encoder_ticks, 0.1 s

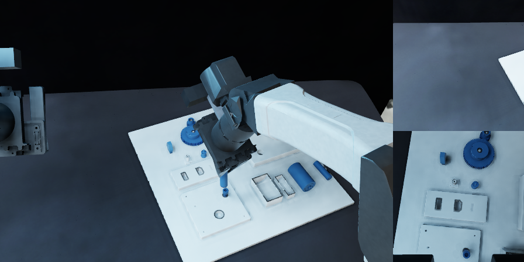R joints 23 97 77 -43 0 0, 343 -102 109, 41 18 -89, 40 -92 1, 13. L joints -1 74 72 -42 1 0, 338 243 220, 72 -3 -69, -3 -100 0, 74. Camera -119 3 709, 69 -8 -72, -10 -99 1
2314,3153,2922,1559,2048,2044,13,2040,2887,2868,1571,2060,2054,74

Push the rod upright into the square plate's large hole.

2354,3119,2848,1569,2045,2047,0,2040,2887,2868,1571,2060,2054,74
